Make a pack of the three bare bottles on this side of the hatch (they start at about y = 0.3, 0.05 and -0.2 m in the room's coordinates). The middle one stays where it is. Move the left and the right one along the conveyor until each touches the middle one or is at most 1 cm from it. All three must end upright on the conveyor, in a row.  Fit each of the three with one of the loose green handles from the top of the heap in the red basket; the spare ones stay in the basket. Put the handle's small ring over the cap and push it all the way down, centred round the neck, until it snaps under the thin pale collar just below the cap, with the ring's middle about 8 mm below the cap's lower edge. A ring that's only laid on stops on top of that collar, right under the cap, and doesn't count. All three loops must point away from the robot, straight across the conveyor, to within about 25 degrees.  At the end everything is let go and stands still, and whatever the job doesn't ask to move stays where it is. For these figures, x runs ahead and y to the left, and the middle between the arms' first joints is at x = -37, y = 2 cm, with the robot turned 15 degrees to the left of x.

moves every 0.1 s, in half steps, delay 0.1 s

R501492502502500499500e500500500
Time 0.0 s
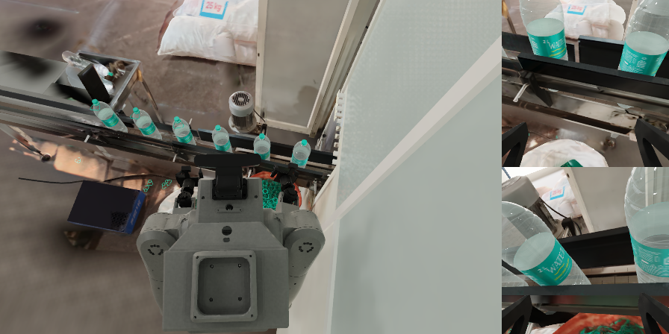C562 R545803413496534594595532493089e525794256 L425805407498536593600498503089e434794248

R506468508511502497500e502500501 L499496502
R513432514524506495500e503502503 L499494502
R520394518538508492500e505502505
R524364517546510490500e508506509
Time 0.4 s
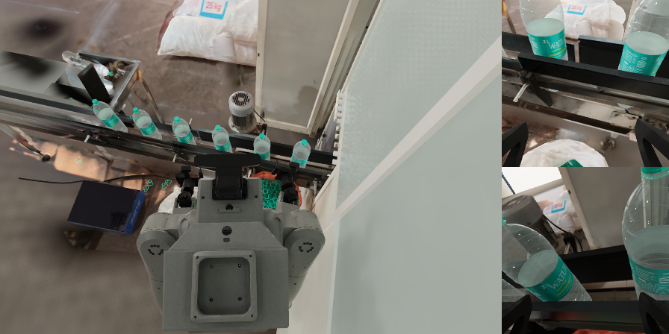C562 R547794415499523597595531493089e525794256 L425805407498536593600498503089e434794248

R524340509555512489500e509506511
R524320495562512487500e509506513
R521308477566514488500e509508513
R518302457568514488500e510508515
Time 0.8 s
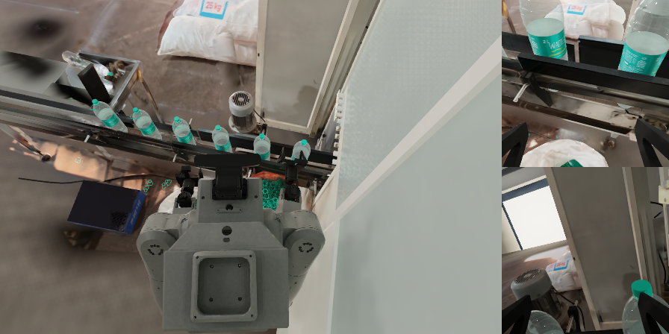C562 R553760415509482598597525495089e527795258 L425805407498536593600498503089e434794248

R514304435570514489500e512508516
R509314417572512489500e511508513
R503332403570512489500e511506513
R501354396563512491500e511506513
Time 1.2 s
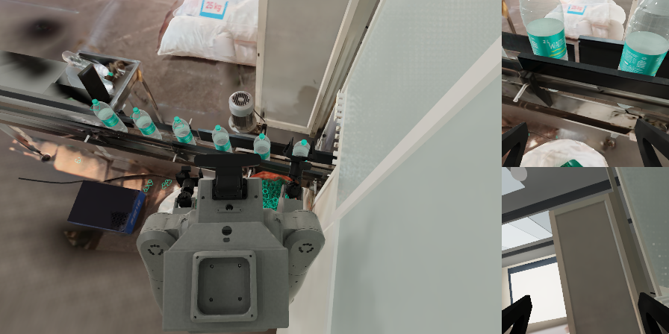C562 R557720401516435574598520497089e528797261 L425805407498536593600498503089e434794248

R497376395559508492500e509506511
R495400401552506492500e507504510
R493428417541506495500e506504508
R493450436530504496500e505502504
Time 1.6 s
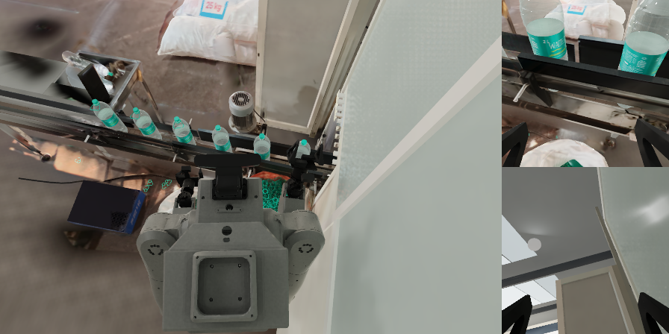C562 R557696380517410541598517497089e530798264 L425805407498536593600498503089e434794248

R495472461518502497500e505502504
R496490486507502498500e504500501
hold
hold
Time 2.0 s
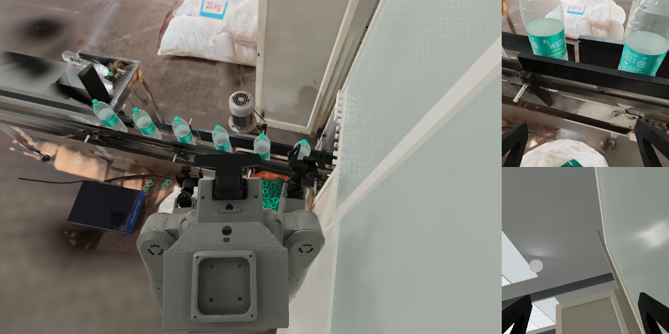C562 R556690373516406531599516497089e530798265 L425805407498536593600498503089e434794248

hold
hold
L512486522498504499500
L527472545498510499500
L521468542502508501500
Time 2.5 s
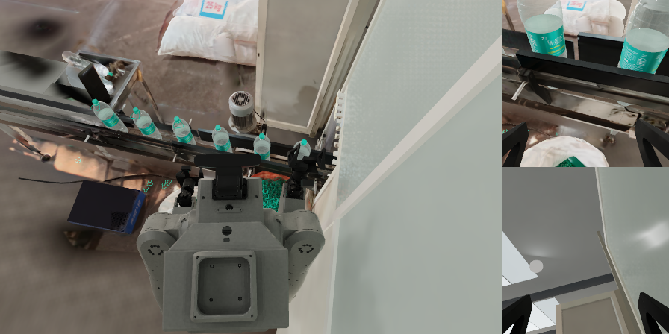C562 R556690373516406530599516497089e531798265 L426804409499538592600498502089e434795250

L518466545502512501493
L526468547496518501493
L529462558498520501500
L518462547502512501500
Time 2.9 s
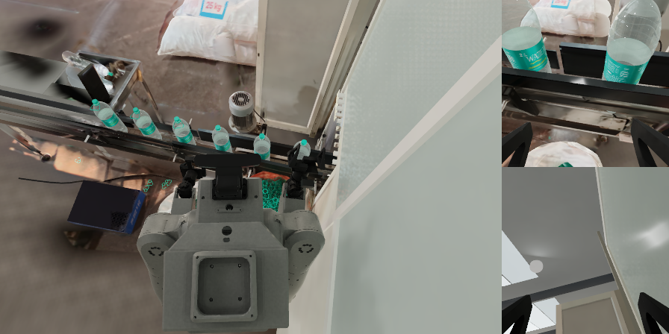C562 R556690373516406530599516497089e531798265 L432799418508540591600498492082e429799261

L519466543502514501494
L528472548498518499494
L532466557498522499500
L516462546504514501500e461506564
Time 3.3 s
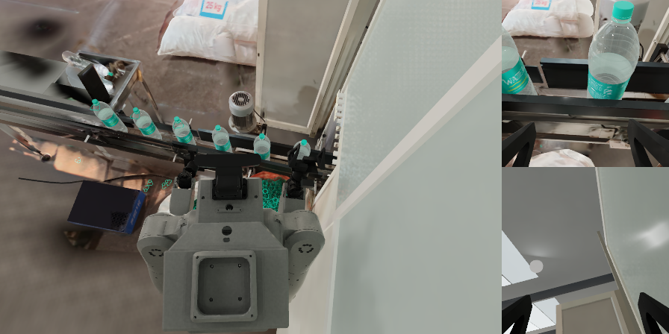C562 R556690373516406530599516497089e531798265 L437793427519541589598497480076e423801273

L516466544504512501495
L526472549502518501495
L533470557501522498500
L514466546504512499500
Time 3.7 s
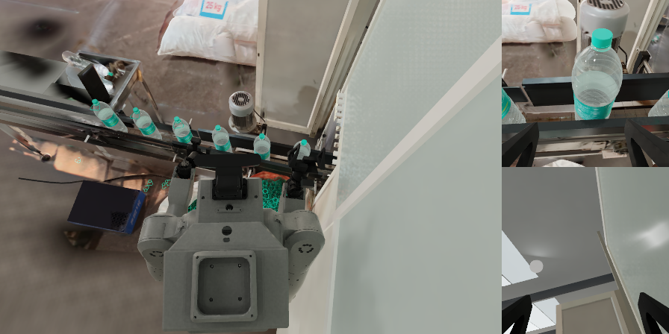C562 R556690373516406530599516497089e531798265 L443787436530540587595497468071e417802286

L511474541504508501500
L519488537502510501500e470494548
L521492537501512498500e467492549
L508484536504508501500
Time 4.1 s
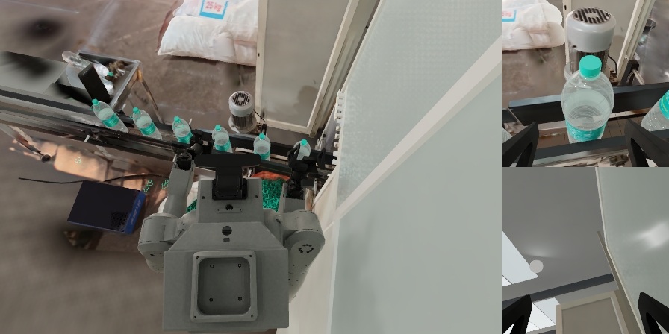C562 R556690373516406530599516497089e531798265 L447783443538538584592496461071e412802297

L503486526504504501500
L509494519
L510500515
L510502517e489496516
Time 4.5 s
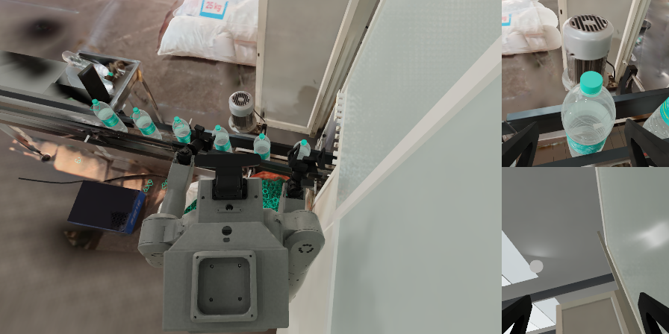C562 R556690373516406530599516497089e531798265 L448782448539538584591497459071e410801303

L508500517e487496517
L506500516
L502500515
L501498513502502501500
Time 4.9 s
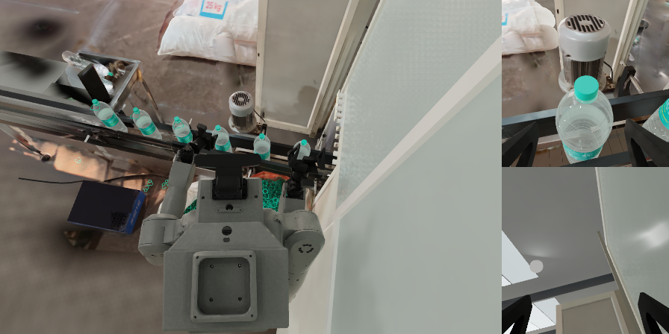C562 R556690373516406530599516497089e531798265 L450783451540538583591496458071e409801305

L502496507
L499498504
hold
hold
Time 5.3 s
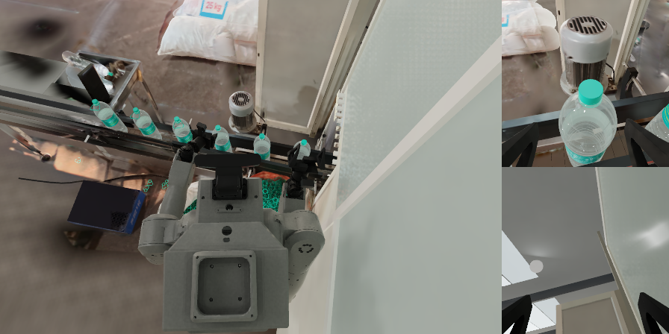C562 R556690373516406530599516497089e531798265 L450782452540537584591497458071e408801306

L520506524500500500486
L537514546500500500486
L529506535501500498494
L522502533
L522508540
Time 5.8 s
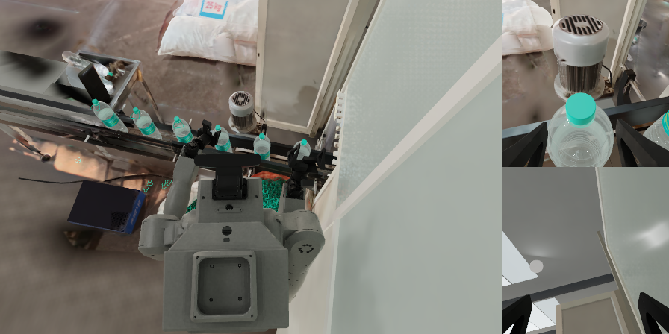C562 R556690373516406530599516497089e531798265 L456785458542537583590496456057e412800313

L520518539
L519508535e506494531
L509500519502500501460e497496518
L502496509502500501460
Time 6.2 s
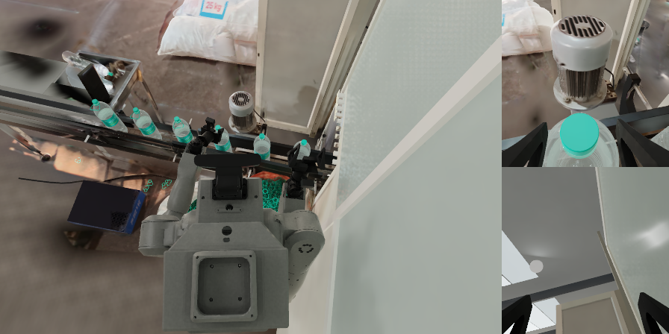C562 R556690373516406530599516497089e531798265 L459788464541538583590497457057e414800317

L495498503500498500460
L501500498500500500473
L501500498500500500474
L501500498500500500473
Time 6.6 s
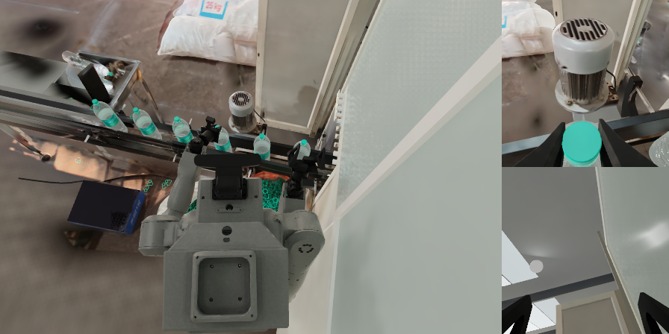C562 R556690373516406530599516497089e531798265 L459787465540537584591497458027e414800318

L501482502
L501462504
L502456507
L504450507
L504444509507500498490
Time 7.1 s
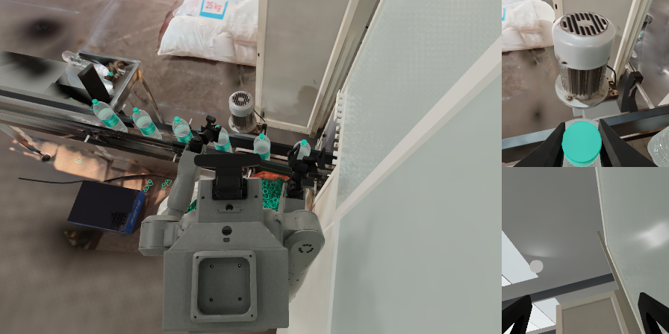C562 R556690373516406530599516497089e531798265 L459787465539541582591497458027e414799320

L504438509507500496490e485490523
L504440509509502496490e486492519
L508440509514504496490
L504440509514502496490
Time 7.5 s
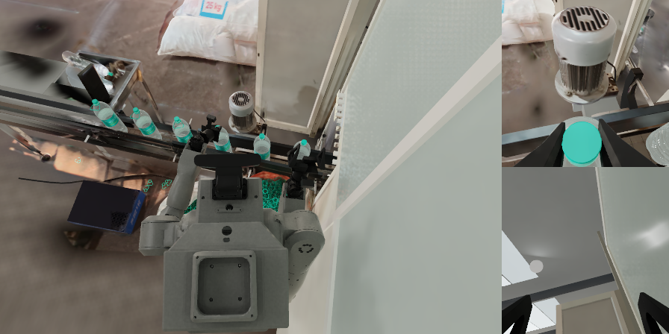C562 R556690373516406530599516497089e531798265 L459787465539545581591496459027e413799321

L501440511514500496490
L504440509514500496490
L504440509514502496490
L502444509514502496490
L502448509512500495490
L504454507511500497490
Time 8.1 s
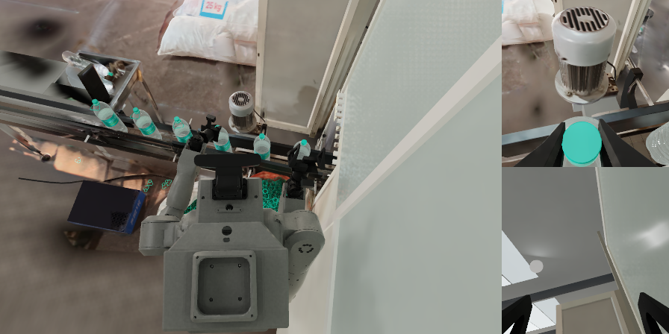C562 R556690373516406530599516497089e531798265 L458787465539544581591496458027e413799322

L504464507509502496490
L505476505507502498490
L503488503
hold
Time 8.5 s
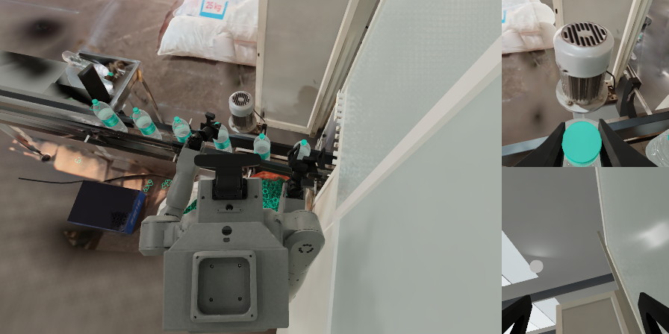C562 R556690373516406530599516497089e531798265 L459781466540540582591497458027e413798322

hold
hold
L507500498
L511500497
L527498491501500498490
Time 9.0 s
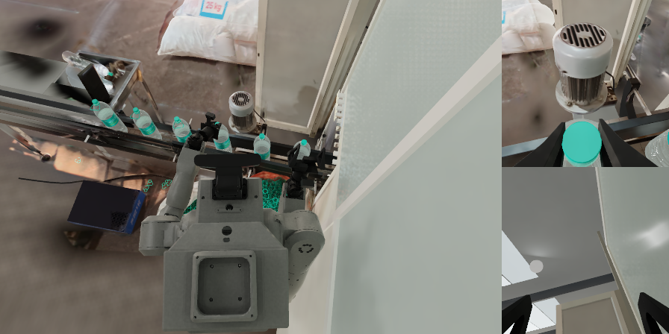C562 R556690373516406530599516497089e531798265 L459781466540540582590497458027e413798323

L543496487
L559496482499500496490
L569500476497502495490
L575506471495502495490e530508490
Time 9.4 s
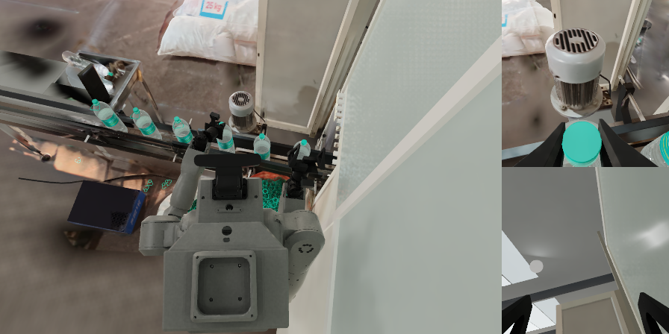C562 R556690373516406530599516497089e531798265 L465780465539539584591497459027e416799322

L572508473495502495490e528506489
L565506475
L560504478
L562502478499498498490
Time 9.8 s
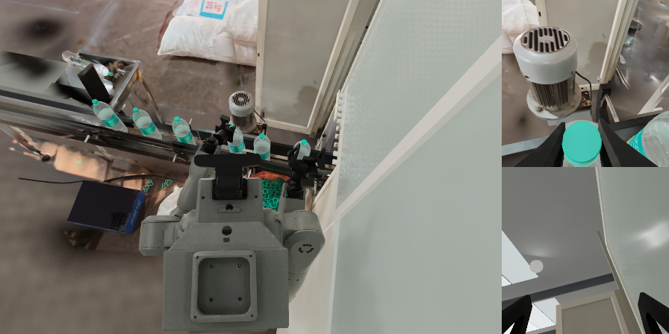C562 R556690373516406530599516497089e531798265 L481780460542539582590493457027e423801321

L565500477
L560502478497500497490e532504490
L562502474e525502493
L548502478497504495490
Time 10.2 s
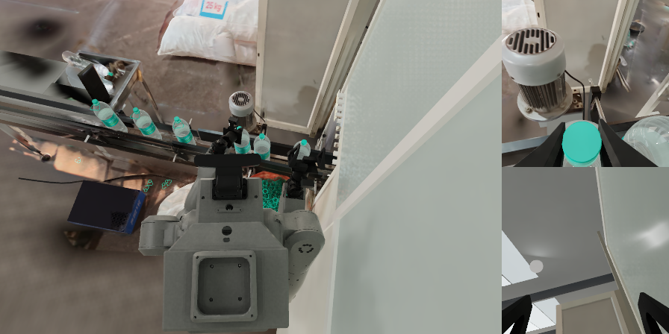C562 R556690373516406530599516497089e531798265 L489779458540538583591493460027e430801320

L535500487
L522512490
L520524489e490502491
L518534488e484502489
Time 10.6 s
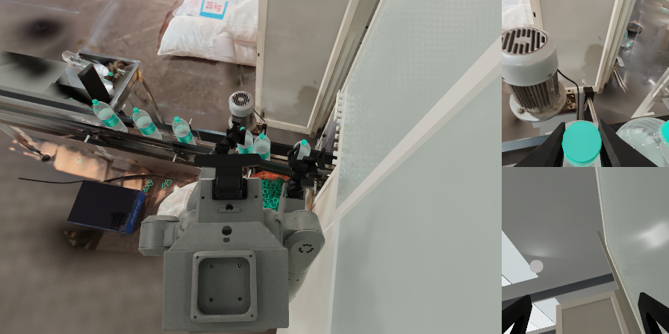C562 R556690373516406530599516497089e531798265 L494779456540538583591492460027e432802319

L515540490
L515534490
L518530488
L516528488
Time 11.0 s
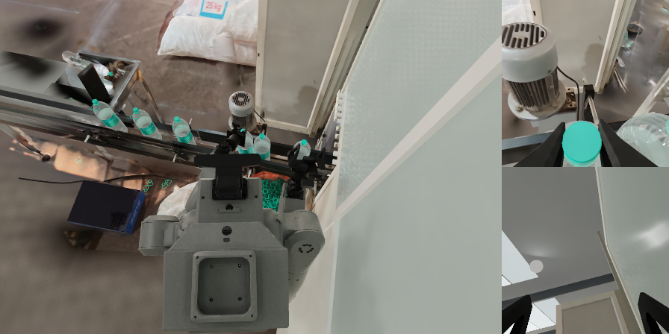C562 R556690373516406530599516497089e531798265 L494783456540537584591491460027e429802319

L516530488
L516528488e487500496
L516528488e484500498
L515528490496506501490
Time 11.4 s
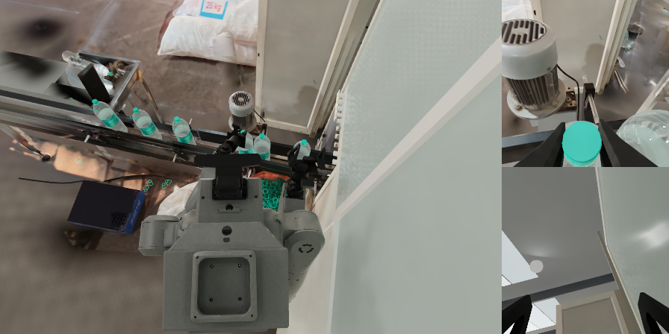C562 R556690373516406530599516497089e531798265 L494785456540537584591491460027e428802318

L515526490496504501490
L515526490496504501539
L515524490496504501539
L512532489493504504532
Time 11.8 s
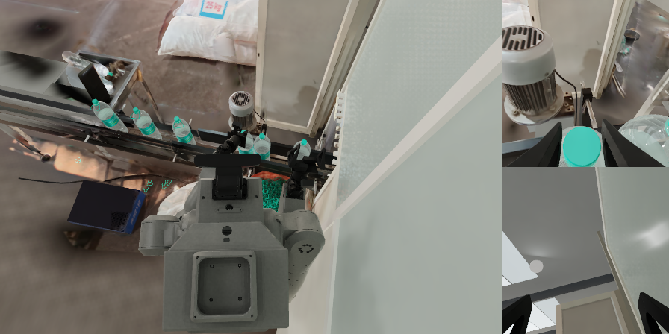C562 R556690373516406530599516497089e531798265 L495779457543529585590490458043e426801318

L501596484475500514512
L498624479471500515500
L502596480478502512500
L501546490490502507500
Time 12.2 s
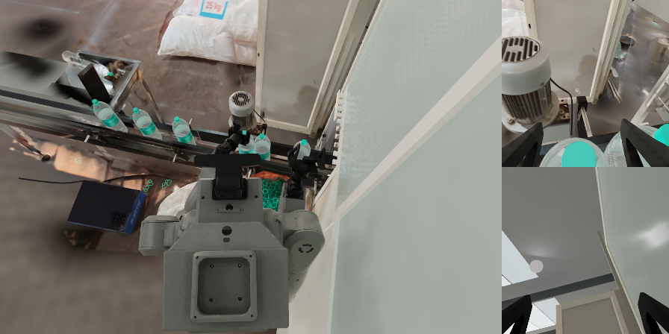C562 R556690373516406530599516497089e531798265 L497782456544532584590489457064e427801319

L496514499
L495502503
L498502501
L498504499
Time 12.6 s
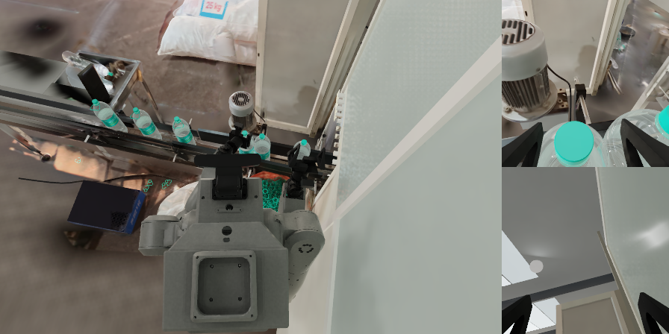C562 R556690373516406530599516497089e531798265 L497785455544535583590489457064e427802318

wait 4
L493488475
L484476448
L496468432
L516482430497502503500
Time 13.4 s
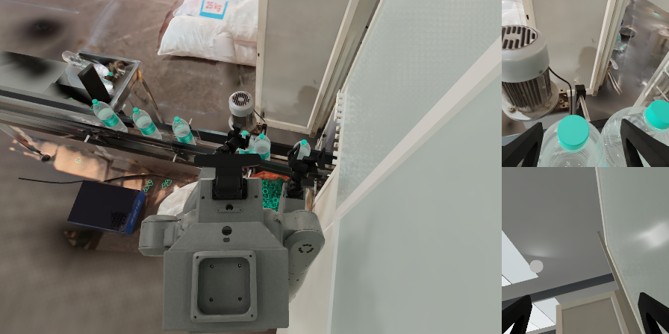C562 R556690373516406530599516497089e531798265 L495780450544535583590490457064e426802315

L528482433495504503500e491504473
L545484451497506503500e500500494
L558484465497508503500
L567488471496506505500
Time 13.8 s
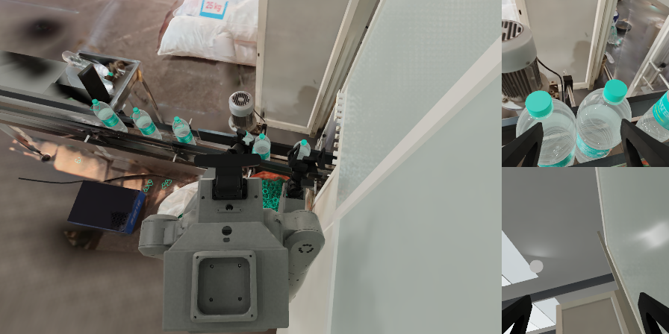C562 R556690373516406530599516497089e531798265 L501778437545539580589492454064e425803310

L544486485
L548486487498504499500e513498520
L556490485497506503500e513496527
L570488481496508505500
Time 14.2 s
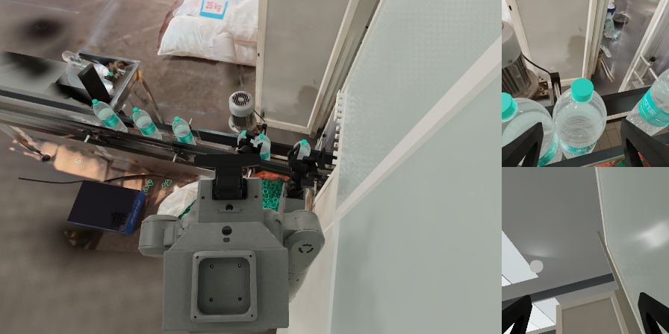C562 R556690373516406530599516497089e531798265 L511777433546542579588494452064e430803312

L545492488
L549488487498504499500e517496520
L559492482499506504500e517494528
L570490481496508505500
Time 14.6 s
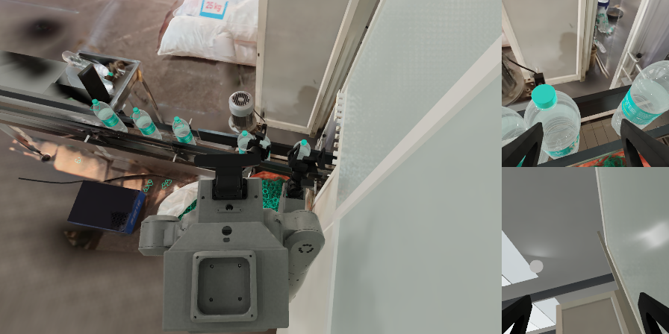C562 R556690373516406530599516497089e531798265 L522775430548544576586495449064e434802316

L545492490
L549486489498506499500
L561490482498508501500e501488548
L573490479499508504500
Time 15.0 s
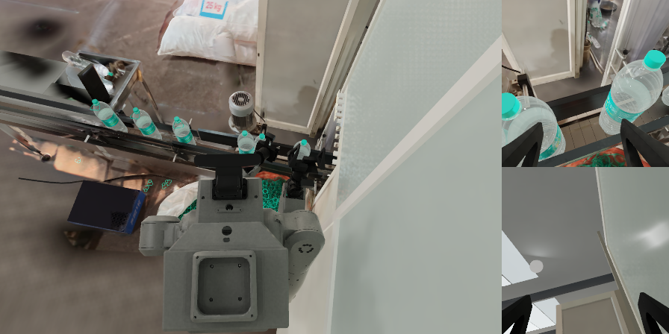C562 R556690373516406530599516497089e531798265 L531774427549547574584496446064e438801320

L540490493
L540490497499504502500e504486543
L562494489497506503500e511480555
L575490486497510503500
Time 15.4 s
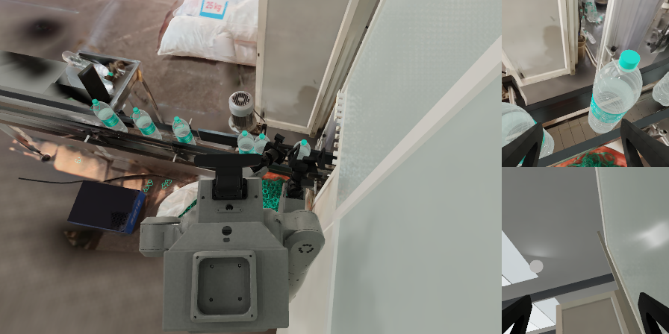C562 R556690373516406530599516497089e531798265 L544774422551550570581498442064e439799328

L542486499
L540490507500502500500e511482541
L541502510e502478551
L539502517499504502500
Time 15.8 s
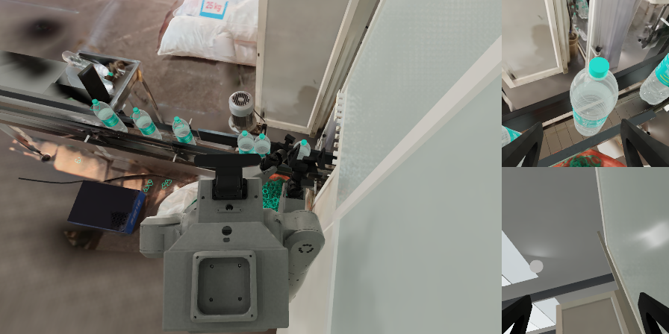C562 R556690373516406530599516497089e531798265 L555773421553552567579498439064e443796336

L524496519
L520500510
L521498506e491482537
L518500509e483478545
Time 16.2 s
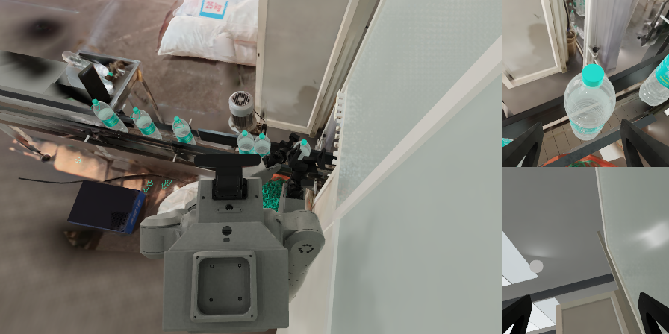C562 R556690373516406530599516497089e531798265 L559774424553553567579499439064e444793342

L510496517
L497498526
L506506514
L511506512e489482532
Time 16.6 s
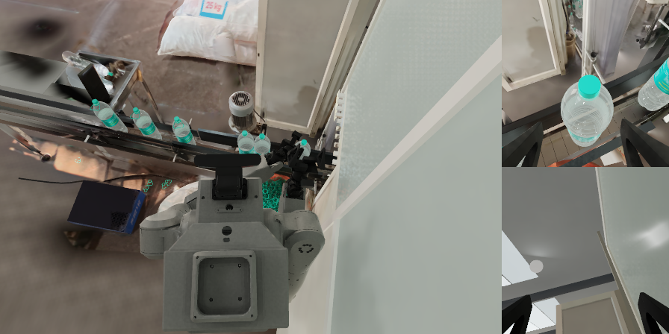C562 R556690373516406530599516497089e531798265 L561774427553552567579499438064e443790348

L509504507e484480535
L502496507
L492492512
hold
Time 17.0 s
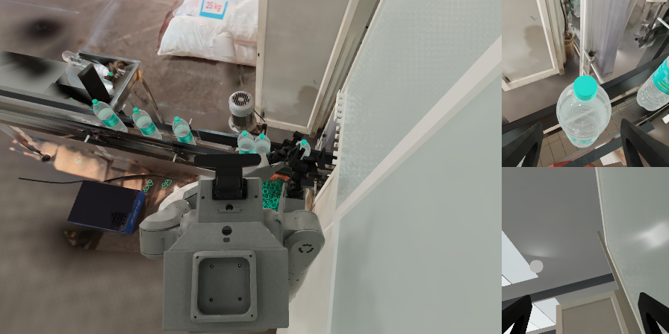C562 R556690373516406530599516497089e531798265 L563775427554552566578499438064e441787352

hold
hold
L520512518500500500493
L541524537500502500493
L534522535
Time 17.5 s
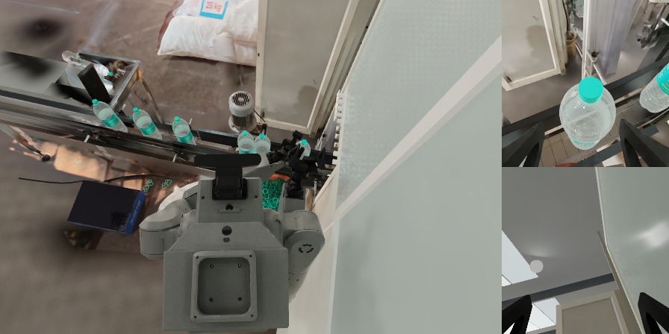C562 R556690373516406530599516497089e531798265 L564778430553553567579499439060e442787353

L535508529
L541512531e521470537
L539520532e518468538
L527514531
